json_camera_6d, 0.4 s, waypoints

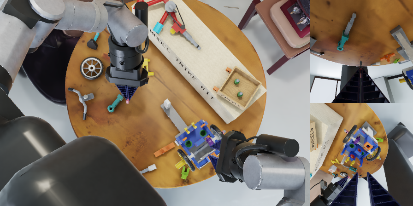R 151 128 1045, -25 -3 97, -20 98 -2, 21. L -80 -19 1212, 0 62 79, 99 12 -10, 5. Camera 1312, 0 -16 -99
{"right": {"position": [0.151, 0.128, 1.045], "rotation": [0.948, 0.195, 0.254, -0.195, 0.980, -0.024], "gripper": 0.021}, "left": {"position": [-0.080, -0.019, 1.212], "rotation": [0.158, -0.777, 0.610, 0.988, 0.124, -0.097], "gripper": 0.005}}

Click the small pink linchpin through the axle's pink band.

{"right": {"position": [0.111, 0.091, 1.026], "rotation": [0.911, -0.241, 0.335, 0.224, 0.971, 0.089], "gripper": 0.021}, "left": {"position": [-0.027, 0.012, 1.159], "rotation": [-0.122, -0.564, 0.817, 0.986, -0.162, 0.036], "gripper": 0.000}}
